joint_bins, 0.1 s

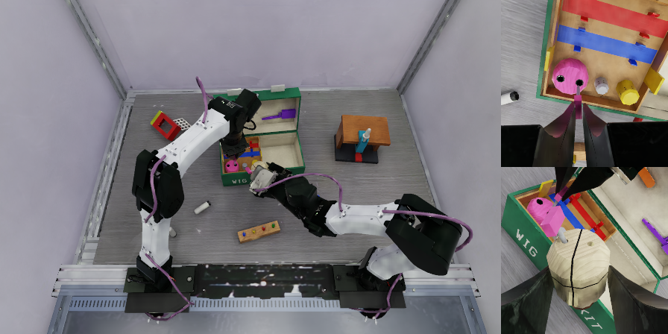R joints 55 84 31 42 14 -31, 285 -4 153, 75 64 -19, 62 -57 54, 51. L joints -34 115 107 -70 -16 -53, 353 89 141, 30 12 -95, 34 -94 -1, 6. Camera -159 17 955, 50 2 -87, 0 -100 -2

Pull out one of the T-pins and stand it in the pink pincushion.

128 128 128 128 128 128 31 128 128 127 129 128 128 0
